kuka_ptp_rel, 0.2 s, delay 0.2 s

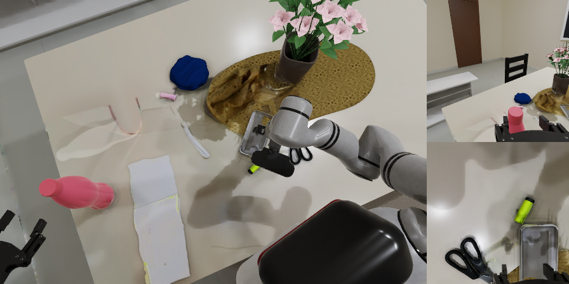R joints 28 121 -103 -101 -168 -115 88, 283 -201 50, 10 -14 -99, 82 57 0, 64. L joints -4 -73 52 66 67 95 -110, 371 353 336, 61 -69 -37, -75 -66 0, 58. Camera 192 62 873, 20 -14 -97, -57 -82 0

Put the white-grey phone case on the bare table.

R: PTP_REL {A1 0.41, A2 -3.24, A3 -0.23, A4 1.69, A5 5.88, A6 2.12, A7 1.41}
R: GRIP(20.0)
L: GRIP(58.2)
